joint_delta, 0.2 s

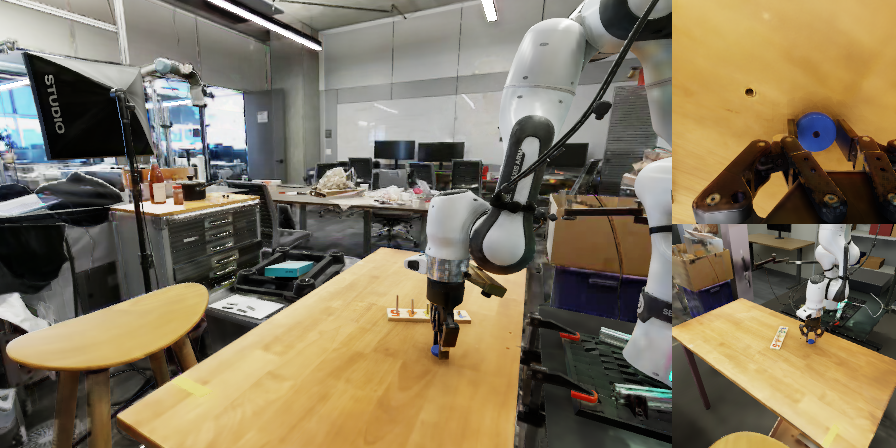R joints 22 17 -4 -152 7 170 -18, 393 114 20, 0 0 -100, -48 88 0, 37. Camera 244 809 445, 50 -84 -21, -86 -51 0

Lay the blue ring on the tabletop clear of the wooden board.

R500518501516505499507463
